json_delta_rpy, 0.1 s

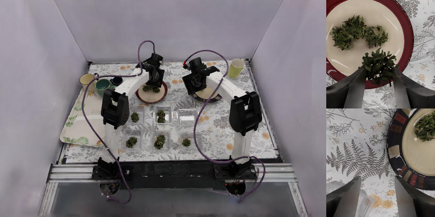R 425 -122 116, 45 18 -87, 42 -91 3, 47. L 477 91 108, 50 -12 -86, -24 -97 -1, 35. Camera -183 28 944, 51 2 -86, 0 -100 -2

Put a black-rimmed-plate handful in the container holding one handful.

{"right": {"position": {"x": 18.8, "y": -13.9, "z": -1.8}, "rotation": {"roll": 0.1, "pitch": 0.0, "yaw": -1.9}, "grip": 0.61}, "left": {"position": {"x": 1.1, "y": 0.5, "z": 1.1}, "rotation": {"roll": -0.1, "pitch": -0.1, "yaw": 0.2}, "grip": 0.38}}
